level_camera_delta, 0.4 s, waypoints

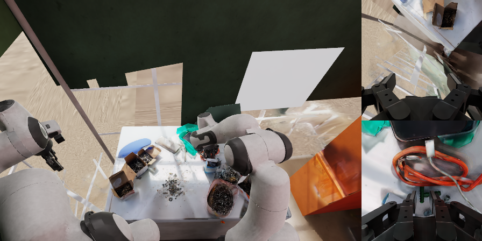R 215 1092 583, 22 92 -32, 81 1 58, 22. L -501 731 373, 0 100 0, 66 0 -75, 85. Camera 1120, 1 77 63, 100 -2 0

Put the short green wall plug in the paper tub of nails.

R500500498499499499478 L500500500
